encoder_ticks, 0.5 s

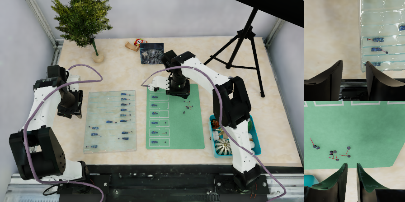R joints 32 128 108 -67 1 -58, 378 -105 54, 3 3 -100, 100 -1 3, 14. L joints 11 82 63 -56 3 10, 258 352 112, 24 -1 -97, -1 -100 1, 40. Camera -155 16 959, 49 2 -87, 0 -100 -2
2416,3503,3278,1284,2058,1393,14,2168,2984,2759,1413,2082,2167,40

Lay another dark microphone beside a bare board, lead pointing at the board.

2413,3529,3272,1295,2033,1391,14,2168,2984,2759,1413,2082,2167,39
